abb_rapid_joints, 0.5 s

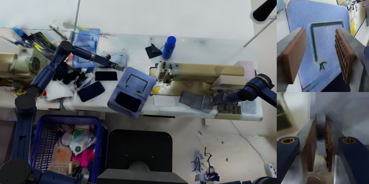R joints -8 12 -108 97 66 -121, 394 -397 95, 9 3 -100, 28 96 6, 8. L joints 22 68 -24 15 -74 -141, 579 150 73, -9 -80 -59, -38 -52 76, 29. Camera 144 20 1174, 26 1 -97, 5 -100 0
T_ROB_R: MoveAbsJ [-8.1,11.9,-108.2,96.6,66.0,-121.2], vmax, fine, tool0;
T_ROB_R: g_MoveTo 8.4;
T_ROB_L: MoveAbsJ [21.9,68.2,-23.6,14.8,-73.5,-141.3], vmax, fine, tool0;
T_ROB_L: g_MoveTo 29.1;

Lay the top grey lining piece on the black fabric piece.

T_ROB_R: MoveAbsJ [-4.9,8.6,-109.5,100.6,67.2,-123.4], vmax, fine, tool0;
T_ROB_R: g_MoveTo 2.9;
T_ROB_L: g_MoveTo 30.0;
